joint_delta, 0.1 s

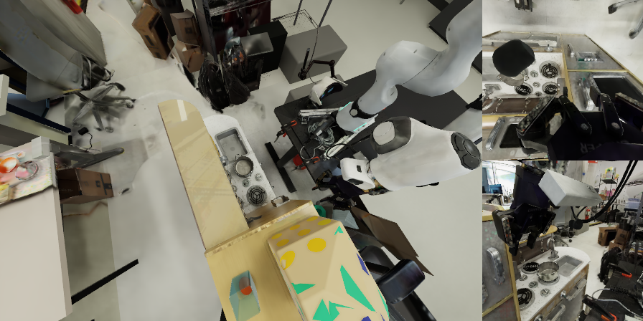R joints 31 0 1 -142 -19 160 42, 470 287 438, 33 8 -94, -11 99 4, 44. Camera 761 194 986, -9 -26 -96, -93 36 -1

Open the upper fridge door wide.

R513556508573439472562501
